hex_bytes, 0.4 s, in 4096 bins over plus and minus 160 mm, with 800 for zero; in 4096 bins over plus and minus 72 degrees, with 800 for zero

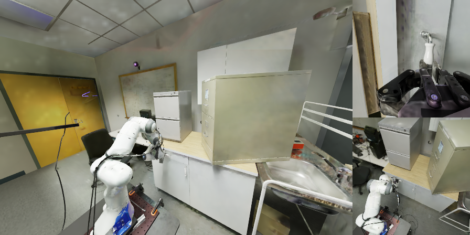R -180 742 1101, 48 45 75, -22 89 -39, 12. Camera 658, -1 24 97, 100 6 0

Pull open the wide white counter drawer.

830A902ED800800802FFF
